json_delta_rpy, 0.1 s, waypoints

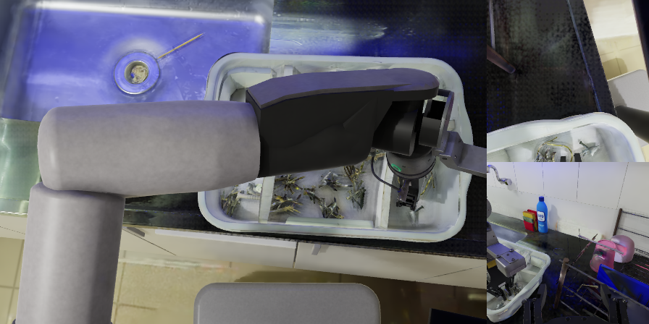R 255 -422 251, 90 37 -25, 39 -92 2, 70. L 321 -188 33, -9 -22 -97, -95 30 2, 11. Camera 150 -4 867, 25 7 -97, 2 -100 -7

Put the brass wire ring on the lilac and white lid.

{"left": {"position": {"x": -1.9, "y": -2.3, "z": -14.2}, "rotation": {"roll": 0.2, "pitch": 0.0, "yaw": -0.6}, "grip": 0.11}}
